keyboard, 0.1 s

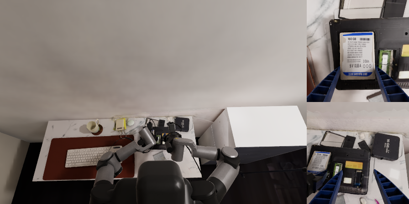R 104 1195 347, -7 82 57, 99 0 12, 65. L -51 1300 340, 1 97 25, 100 -1 -1, 70. Camera 1366, -1 89 45, 100 2 0

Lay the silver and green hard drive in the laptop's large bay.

R> x1 L> f2 x18
